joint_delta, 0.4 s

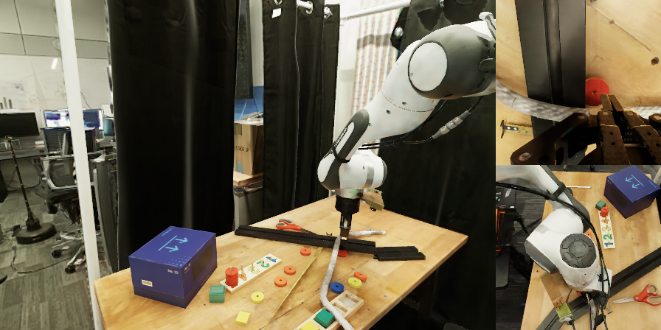R joints -20 31 -13 -114 13 144 -66, 518 -324 56, 0 1 -100, -41 91 1, 0. Camera 143 480 537, 70 -67 -24, -70 -71 -2

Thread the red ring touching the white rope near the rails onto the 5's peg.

R495524503506510517491500
